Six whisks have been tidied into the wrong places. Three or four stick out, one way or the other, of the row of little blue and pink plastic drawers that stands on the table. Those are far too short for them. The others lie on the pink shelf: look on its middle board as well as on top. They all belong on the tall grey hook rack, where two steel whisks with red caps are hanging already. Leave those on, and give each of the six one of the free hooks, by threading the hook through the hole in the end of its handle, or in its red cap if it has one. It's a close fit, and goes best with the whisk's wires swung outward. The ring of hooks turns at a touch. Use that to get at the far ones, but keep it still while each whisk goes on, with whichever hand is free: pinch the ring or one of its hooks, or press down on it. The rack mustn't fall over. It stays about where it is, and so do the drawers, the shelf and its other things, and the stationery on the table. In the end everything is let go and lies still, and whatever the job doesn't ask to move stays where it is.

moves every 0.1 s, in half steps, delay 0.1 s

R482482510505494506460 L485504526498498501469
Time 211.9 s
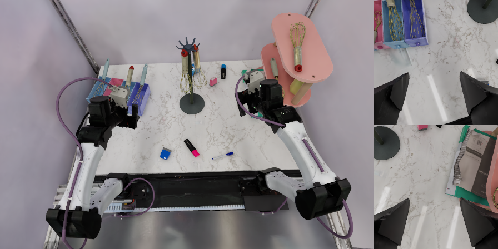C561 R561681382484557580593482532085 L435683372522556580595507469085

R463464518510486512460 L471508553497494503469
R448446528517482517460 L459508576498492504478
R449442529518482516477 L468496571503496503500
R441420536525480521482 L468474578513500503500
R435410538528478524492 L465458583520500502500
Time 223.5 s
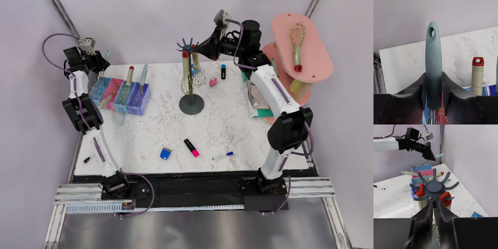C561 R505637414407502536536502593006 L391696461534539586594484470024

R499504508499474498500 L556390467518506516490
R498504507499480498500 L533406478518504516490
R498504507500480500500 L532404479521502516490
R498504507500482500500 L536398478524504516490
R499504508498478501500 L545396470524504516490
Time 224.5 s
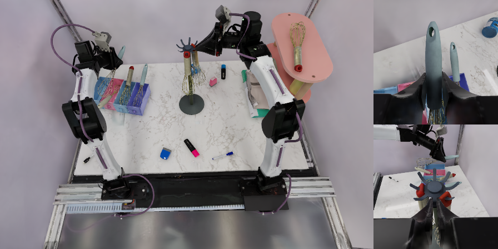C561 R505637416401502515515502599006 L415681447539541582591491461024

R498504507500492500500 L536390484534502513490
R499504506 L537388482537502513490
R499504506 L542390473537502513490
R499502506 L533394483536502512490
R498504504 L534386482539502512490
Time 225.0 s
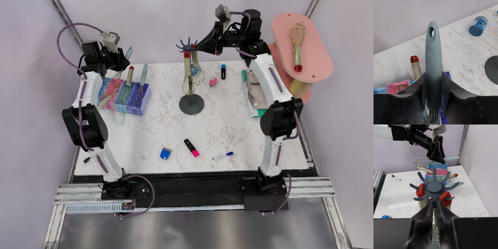C561 R505637416401502512512502599006 L427674440542539582590496456024

R498504504 L533388480539502512490
R499502506 L542394473537504511490
R499502506 L533398480536502509490
R499502506 L535394479539502509490
R501502504 L535394476540502508490
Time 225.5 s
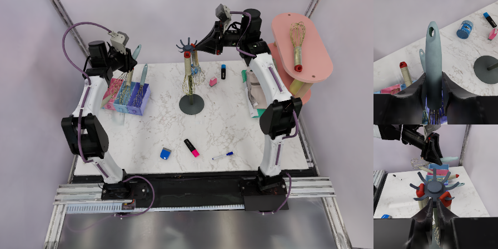C561 R505637416401502510510502599006 L438666432545535582587503451024

R501502504 L543396467540502508490
R499502506 L533398478538502505490
R501502504 L533394478539502504490
R501502504 L532392476541500502490
R501502504 L542398466541502502490
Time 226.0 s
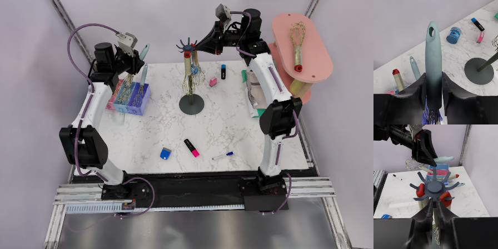C561 R505637416400502510510502600006 L449660425548529583585509447024

R500502503 L532402473538500502490
L534394472541502500490
L533394470543500498490
L542398463543500498490
L534404472538500499490
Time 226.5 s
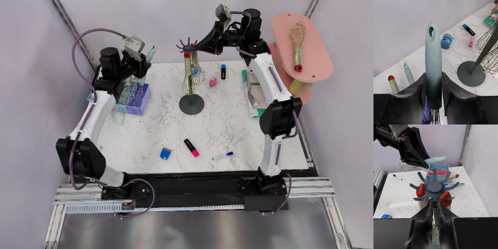C561 R505637416400502510510502600006 L459654416552523582582514444024

L533396470541500497490
L530394470540498495490
L538398461542500494490
L531402469539500494490
L525404474538498492490
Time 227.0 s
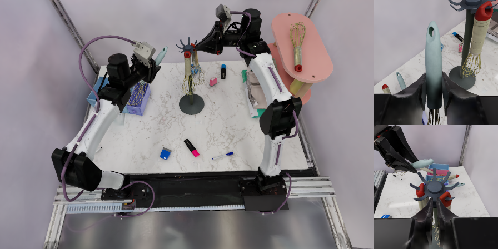C561 R505637416400502510510502600006 L470648406557515580578519441024

L519410482536496491490
L520416483535496492490
L522418482534498490490
L510416490534496490490
L501424502531494490490
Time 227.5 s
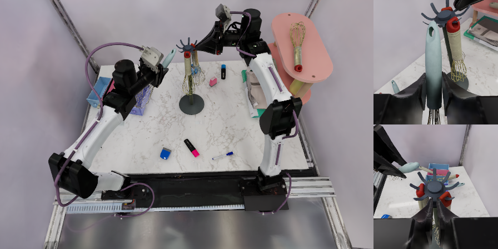C561 R505637416400502510510502599006 L478645400561510579576523439024

L496432508528492490490
L496440514526492491490
L497446515526492491490
L498448517525494492490
L501448517524494491490
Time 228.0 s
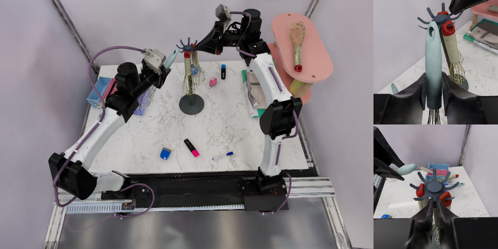C561 R505637416401502510510501599006 L480645399560507579576524440024

L500448518524494491490
L498448520522494492490
L495450519521494493490
L492448519521494493490
L493446516521494493490
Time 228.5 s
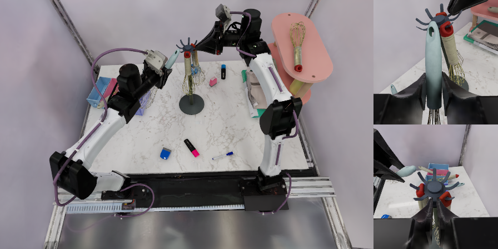C561 R505637416401502510510501599006 L481645400560506580576525440024

L493446516521494491490
L493446516519494492490
L494448515519496492490
L495456512516496494490
L495460507513498494490
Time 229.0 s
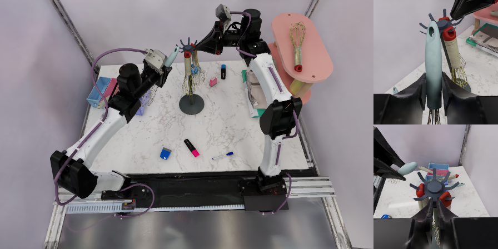C561 R505637416401502510510502599006 L481643401559502580577526442024

L497466503510498497490
L497474500507500496490
L497484500
hold
hold
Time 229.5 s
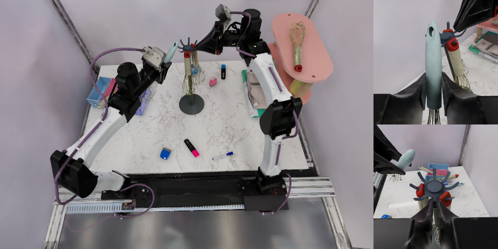C561 R505637416401502510510502599006 L481638402559495581578528444024

L499504498
L499504498
L499504498
L499504498
L499504498
L500504497
L502504499
L502504499
L500504497
L504508499496500501490
L507514499
L510518502494502502490
L513520503494502502490
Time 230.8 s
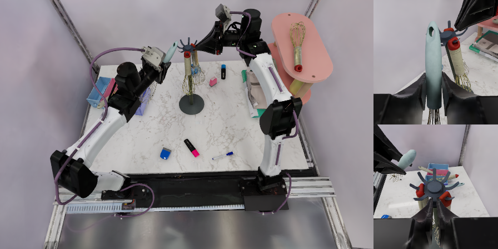C561 R505637416401502510510502599006 L480639402558496581579528445024

L511520504494502502490
L514524504494502502490
L515528506493502504490
L515528506493502504490
L514526504494502502490
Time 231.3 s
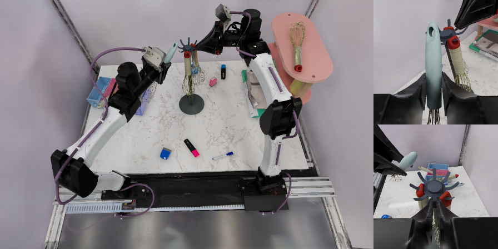C561 R505637416401502510510502599006 L480640402558497581579527445024

L513520503
L511516501
L511518501
L511516501
L511516501
L508514501
